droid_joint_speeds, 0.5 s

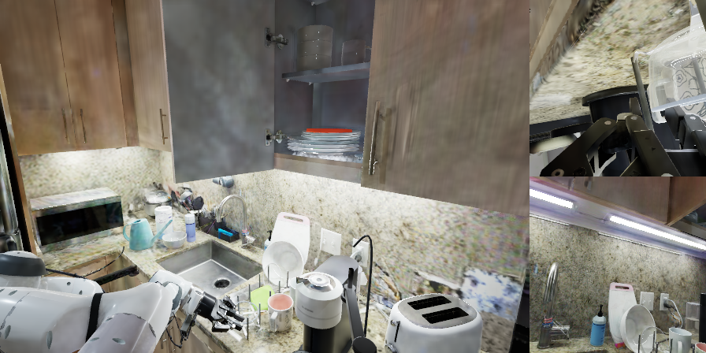R joints -73 -81 121 -146 38 151 103, 432 -33 74, 26 -82 -51, 96 16 22, 29. Camera -329 -386 800, 92 31 -22, 32 -95 0

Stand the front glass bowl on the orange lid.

[-0.01, 0.00, 0.01, 0.01, -0.01, 0.01, 0.01, 0.66]
